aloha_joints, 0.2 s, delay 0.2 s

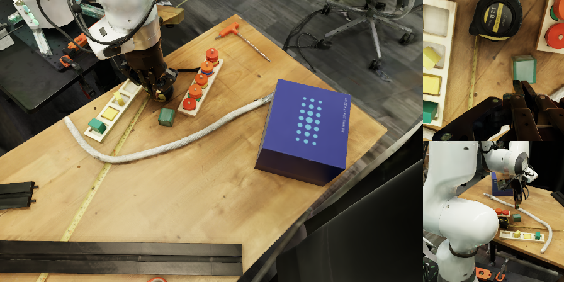R joints -2 13 -2 -137 -2 152 62, 513 -41 102, 2 -2 -100, 90 44 1, 0. Camera 878 -259 644, -29 34 -89, 76 65 0
[-0.032, 0.223, -0.041, -2.384, -0.032, 2.647, 1.084, 0.00]

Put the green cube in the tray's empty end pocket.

[-0.034, 0.313, -0.039, -2.275, 0.011, 2.602, 0.973, 0.00]
